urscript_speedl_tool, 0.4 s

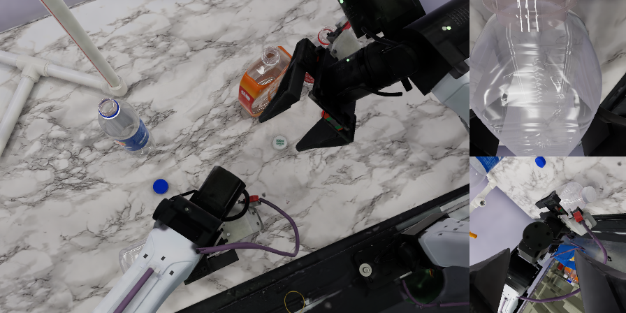R 75 535 174, -63 77 -10, 73 55 -41, 74. L -97 738 6, -3 100 -3, 42 -1 -91, 77. Camera 777, 0 97 24, 100 0 0

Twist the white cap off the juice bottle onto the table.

speedl(in_tool([0.000, 0.000, 0.000, 0.00, 0.00, 0.00]), a=5) # right
rq_move(44) # right
speedl(in_tool([0.014, -0.040, -0.092, 0.57, 0.38, -0.03]), a=5) # left
rq_move(153) # left
